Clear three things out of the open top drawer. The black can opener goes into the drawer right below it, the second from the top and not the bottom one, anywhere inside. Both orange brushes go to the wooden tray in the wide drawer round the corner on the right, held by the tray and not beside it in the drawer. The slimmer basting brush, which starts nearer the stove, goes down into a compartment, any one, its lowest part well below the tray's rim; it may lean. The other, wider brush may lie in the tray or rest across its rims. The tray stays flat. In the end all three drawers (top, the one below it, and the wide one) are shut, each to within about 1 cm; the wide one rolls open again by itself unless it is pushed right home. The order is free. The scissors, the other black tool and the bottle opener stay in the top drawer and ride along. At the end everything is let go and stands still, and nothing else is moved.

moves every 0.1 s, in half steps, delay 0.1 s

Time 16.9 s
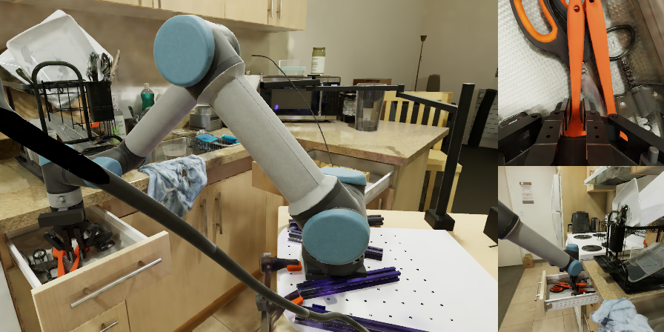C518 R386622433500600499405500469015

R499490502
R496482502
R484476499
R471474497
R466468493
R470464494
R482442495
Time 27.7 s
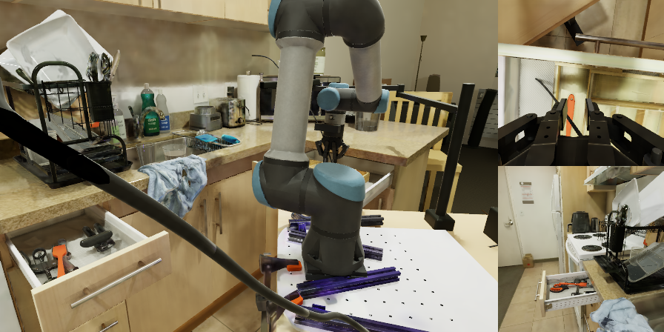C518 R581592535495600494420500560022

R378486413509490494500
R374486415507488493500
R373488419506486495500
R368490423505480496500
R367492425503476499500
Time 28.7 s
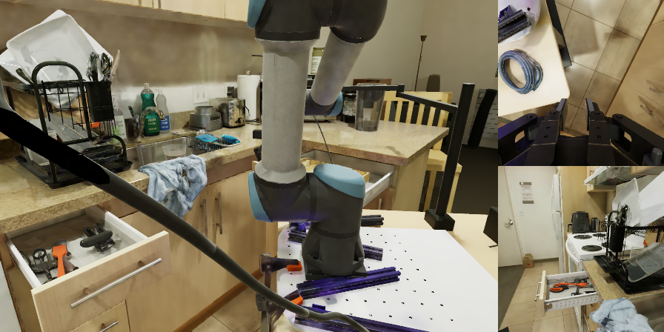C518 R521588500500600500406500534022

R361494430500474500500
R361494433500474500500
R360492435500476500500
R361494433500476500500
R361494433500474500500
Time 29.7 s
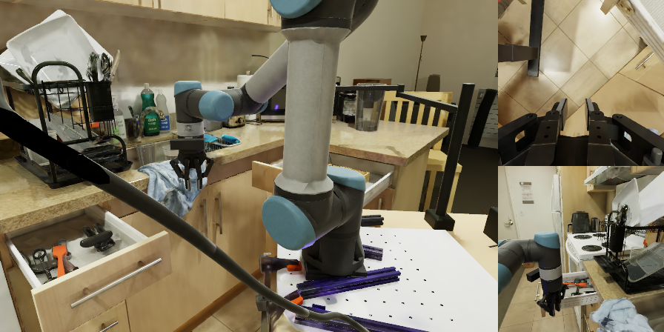C518 R459586468500600500400500494022

R363506427500474500500
R366510424500474500500
R366510424500474500500
R367514422500474500500
R367516422500474500500
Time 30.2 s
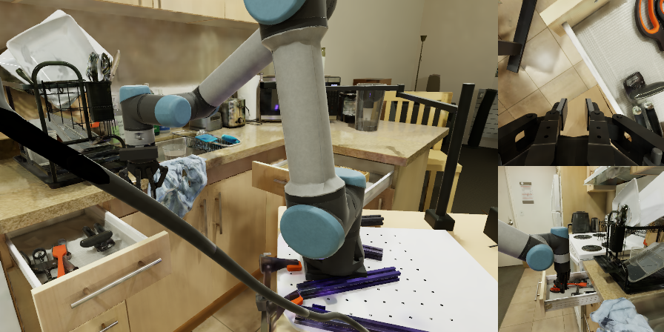C518 R428588451500600500403500474022

R369518422500476500500
R368516420500476500500
R369520419501474498500
R368522420501472498500
R391544432500478500500
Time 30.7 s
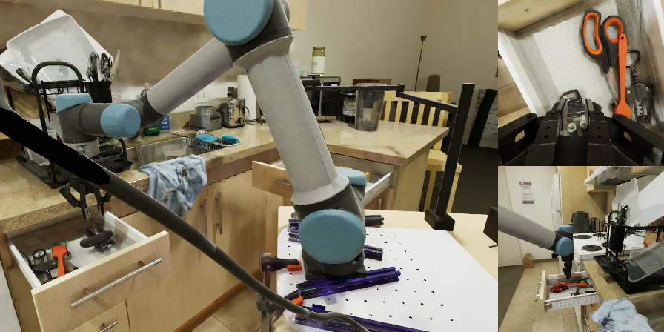C518 R398592434500600500411500455022

R411562443498482499500
R445586460498490499500
R460594470
R484586481
R487570486
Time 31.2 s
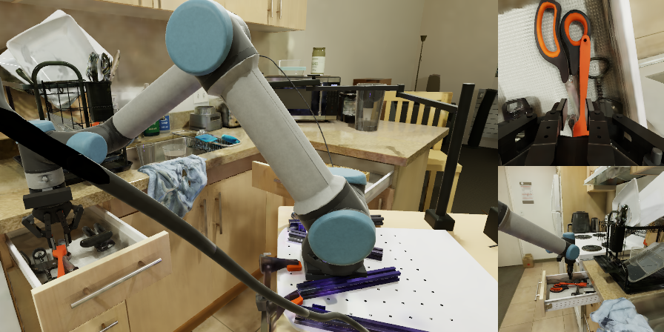C518 R382608424500600500415500447022

R496538492
R496518495
R499502497
R499502497
R501502496
R499502497
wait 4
R499508497500502500500
R499516497
R499522497500504500500
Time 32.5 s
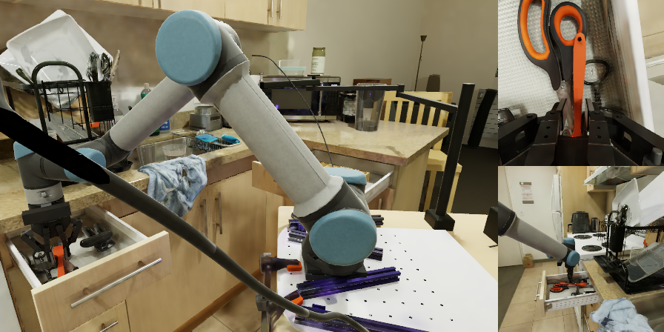C518 R381615422500600500415500447022

R498522499
R501520498
R501516498
R501512498
R500512500
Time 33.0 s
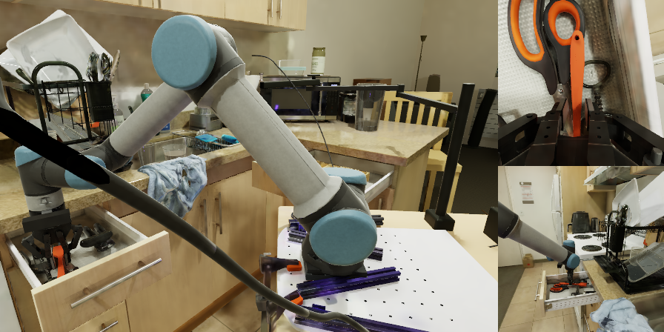C518 R381619422500600500415500448022

R500512500
R501510498
R501510498
R501510498
R502508501
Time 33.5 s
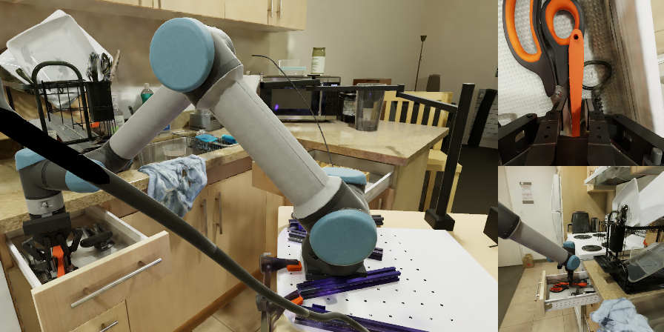C518 R380621422500600500415500448022

hold
hold
hold
R502500501500502500478
R500500500500502500478
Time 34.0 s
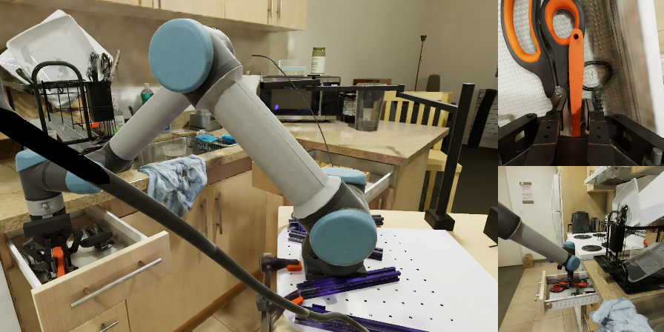C518 R381622422500600500415500448022

R500500500500500500479
R500498500502500501487
R500498500500500500487
R500500500500500500487
hold
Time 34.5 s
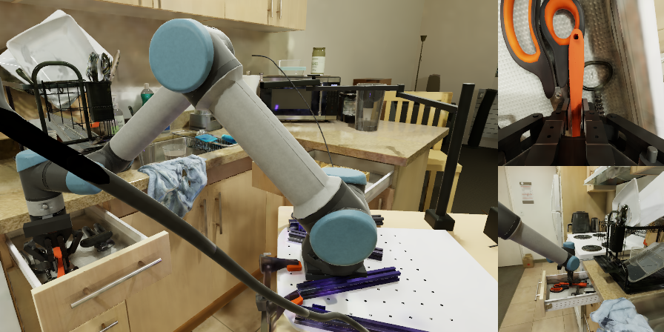C518 R381622422500600500414500448013

R502500501
R505478496
R509456494
R526424484
R542406475
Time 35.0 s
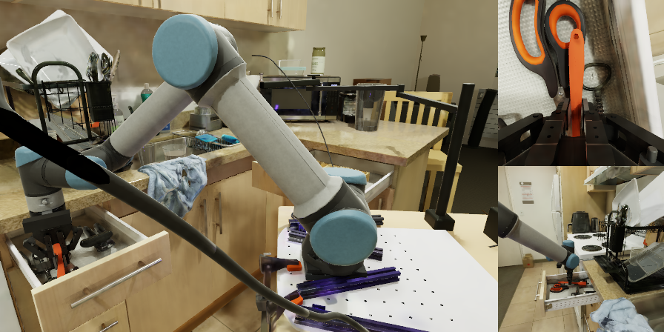C518 R382618421501600500414500448013

R568390489
R585386508
R603402545502502501490
R607420567502506501490
R615448587502516501490
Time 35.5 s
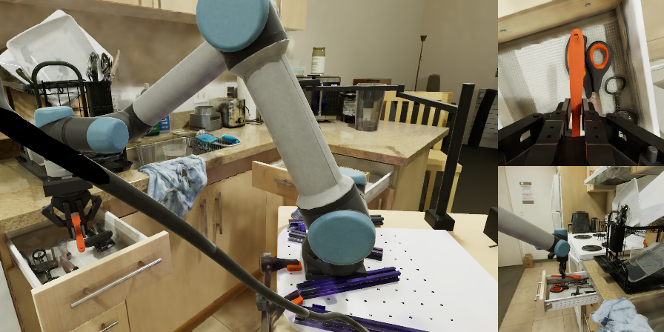C518 R400596423501600500414501449013

R621464589499526502490
R624478591499532502490
R623482590501534503490
R623484590502534501490
R621484592502534501490
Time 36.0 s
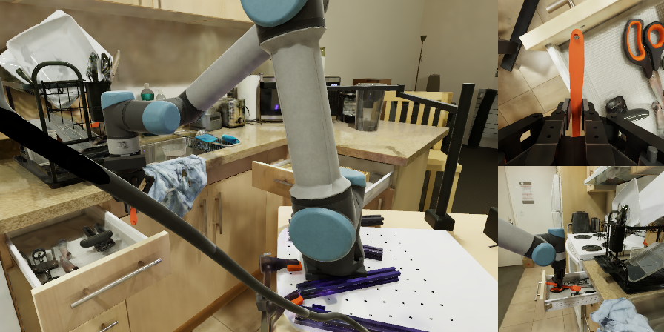C518 R428590443501600500405500468013

R623486593502532501490
R622488594502532501490
R622490594502532501490
R621490596500534500490
R621494596500532500490
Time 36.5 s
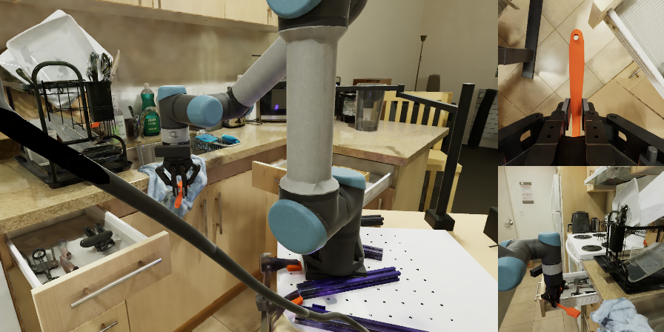C518 R456589464501600500400501494013

R621494596502532501490
R621496596502532501490
R621496596502534501490
R620498598500532500490
R620498598500532500490
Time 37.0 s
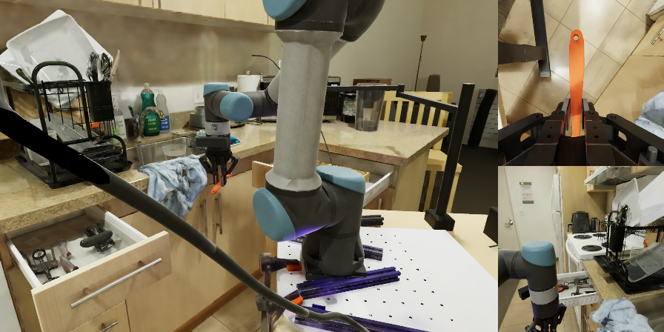C518 R483588485501600500402501520013

R618498597502532501490
R621498596502534501490
R621498596502532501490
R620498598500532500490
R620500598500532500490
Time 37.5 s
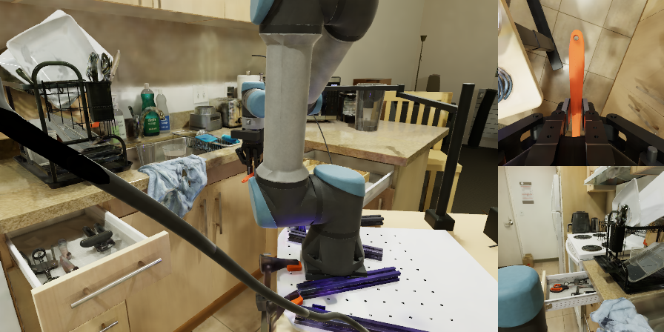C518 R510589507500600500410500544013

R619500599500534500490
R621500599500534500490
R620500600500532500490
R620502600502520501490
R619504599502510501490
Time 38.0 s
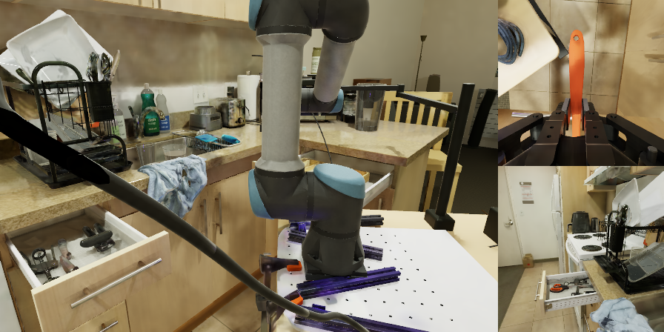C518 R537589529500600499424501565013

R620506600
R620506600
R620508600
R619508599
R614510596
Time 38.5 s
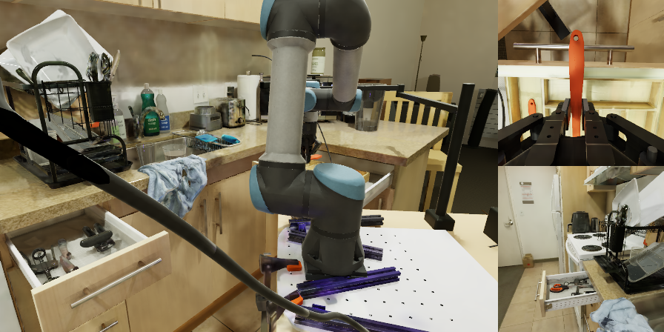C518 R564591552500600500426500567013

R608508590
R584506568
R562504551
R529502525
R514500512
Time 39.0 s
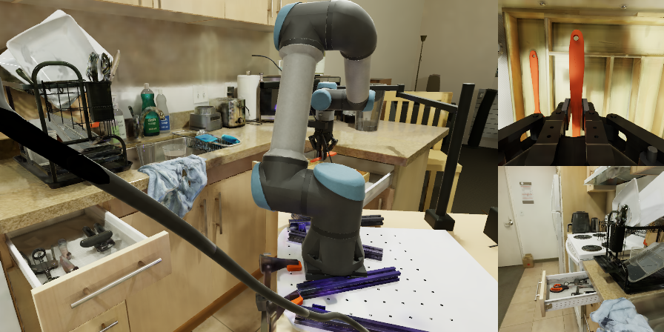C518 R583593568500600500426500567013

hold
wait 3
R514512505495500504490
R526526508490500508490
R547550513481500516490
R558564518475500522490
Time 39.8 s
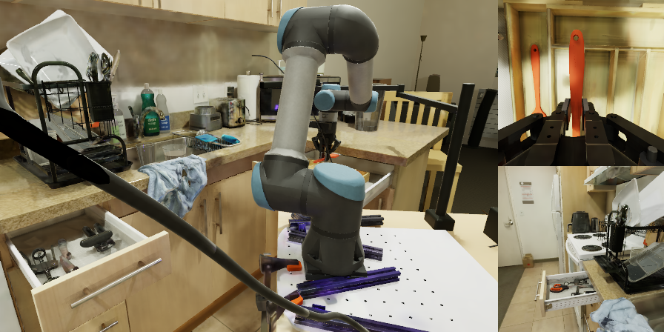C518 R587596569496600496426500567013

R552566517479500520490
R536560511485500514490
R517554504494500505490
R510554502
R502548501
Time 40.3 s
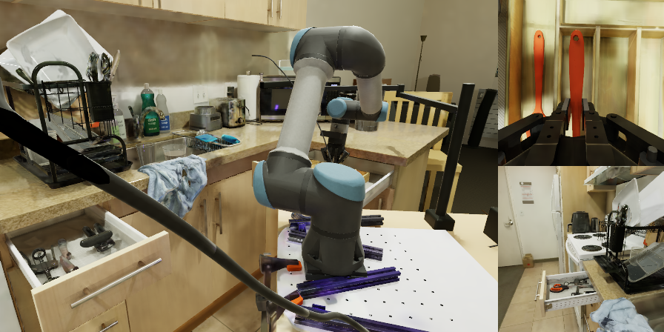C518 R596609572485597483426500567013

R500542500
R498524499
R498512499
R497504498
R498504499
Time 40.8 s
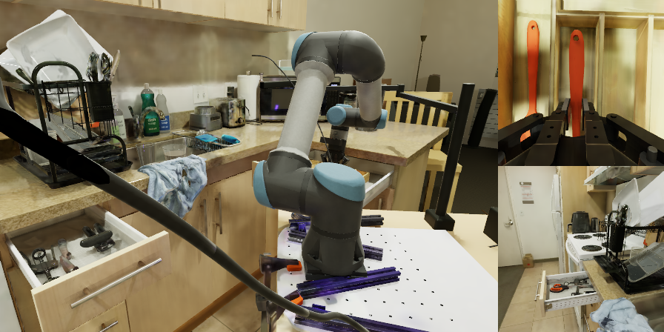C518 R596616572485598483426500567013

hold
R498500499500500500514
R498500499500500500507
R498498499500500500507
hold
hold
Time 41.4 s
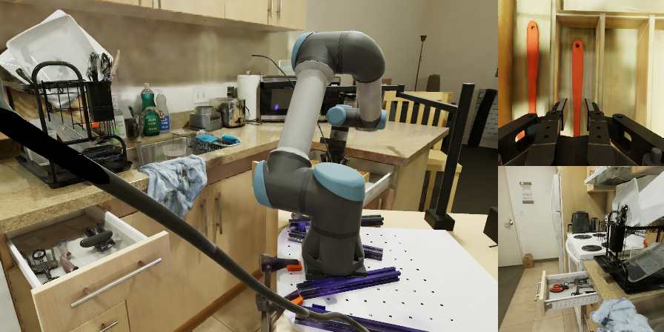C518 R596616572485597483426500567021

hold
hold
R497476498
R495454494
R469428474504500498506
R444416454509500494506
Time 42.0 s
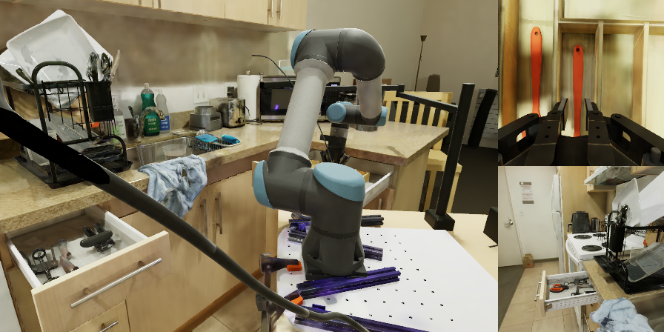C518 R595611571485597483426500567020

R417414430512500489505
R408418422515500486500
R399442408515500486500
R397458399516500487500
R396480394516500487500
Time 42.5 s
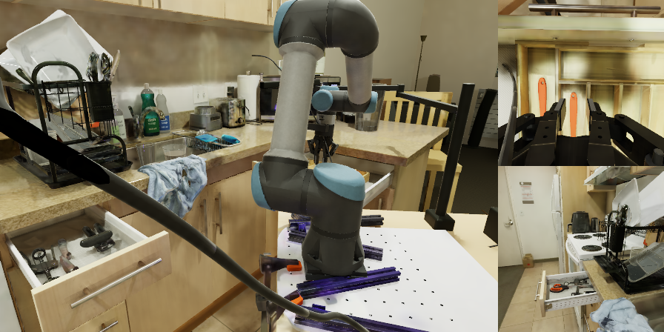C518 R576595554494600493426500567026

R397490392516500487500
R397502392515500486500
R399504393515500486500
R422536419516500484500
R447564446516500487500
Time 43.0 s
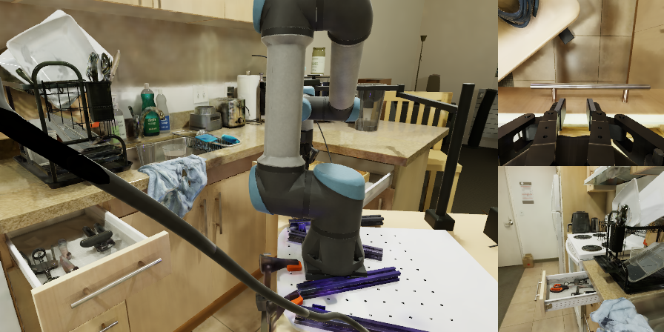C518 R553595529504600505426500568026

R479592481514500487500
R497600498511500491500
R507588507508500491500
R507570505506500495500
R503536502
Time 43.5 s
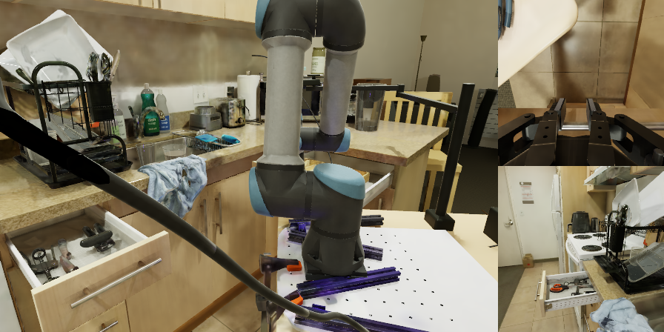C518 R550614526513598515426499568026

R500518500
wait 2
R507502505
R510504510
R514504515
R514504515498500499500
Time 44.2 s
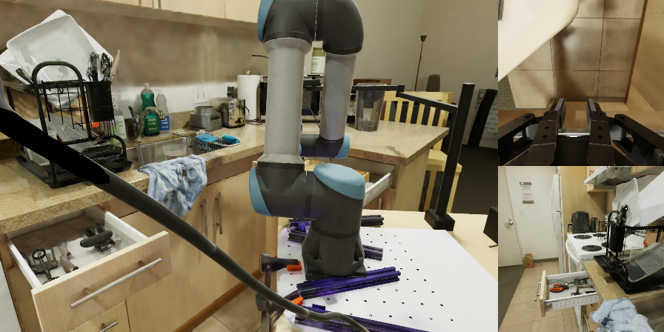C518 R551617527514598516426499568026

R520502521
R523500526
R536498540
R546498549
R561496567501500498500
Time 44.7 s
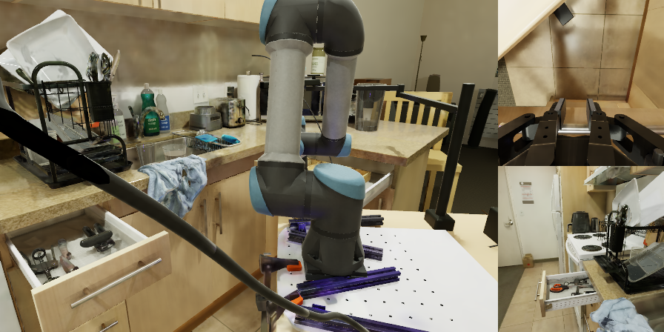C518 R556617532514598515426500567026

R571496576
R580494588504502498500
R586494594
R591492597
R592492598502500497500
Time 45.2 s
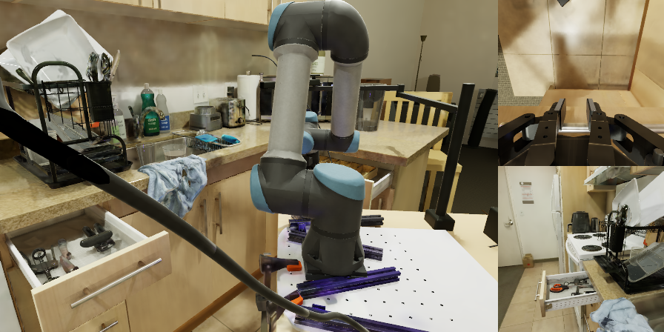C518 R571617550515598516426500568026

R591492597
R589492596
R585492591508500496500
R582492586511500491500
R579492582514500487500
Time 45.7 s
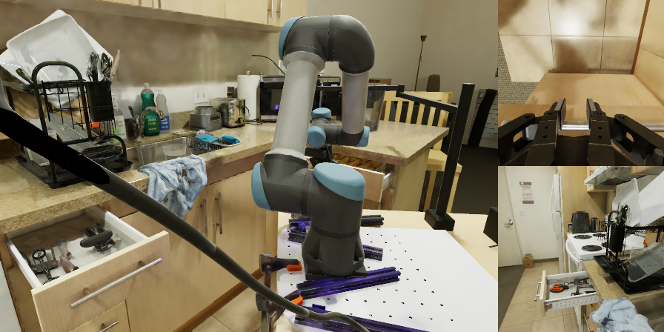C518 R590616570517597518426500567026

R579492582514502487500
R578492581512502489500
R575490579512500489500
R564490566514500487500
R556488556516500487500
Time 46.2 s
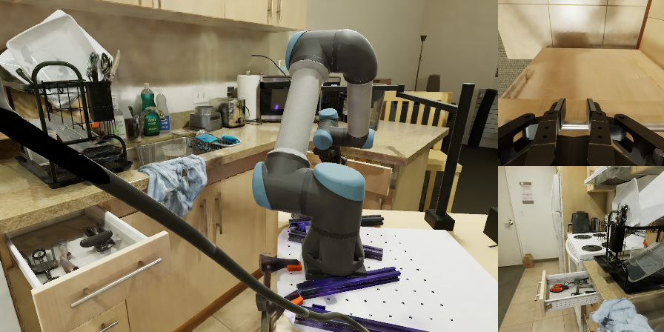C518 R605616587524594525426501568026

R547490547517502485500
R545492544519500484500
R538494536517500485500
R531496529514500487500
R519498515507502493500
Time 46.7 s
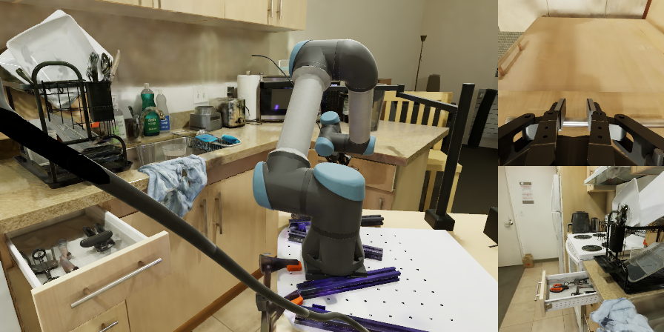C518 R614615596534586537426500567026

R510500507
hold
hold
hold
hold
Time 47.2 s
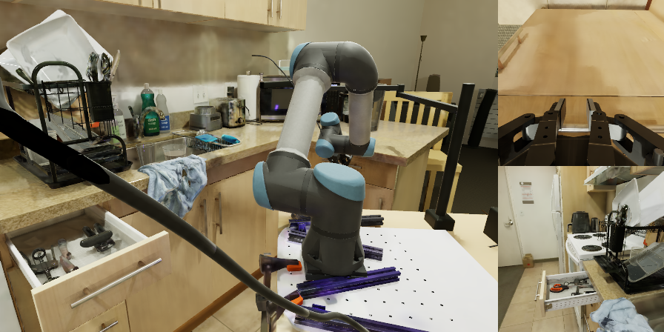C518 R616615598536585539427500568026

R485492487500496500500
R469482471500494500500
R436464441500488500500
R414450423502486501500
R392446406501482503500
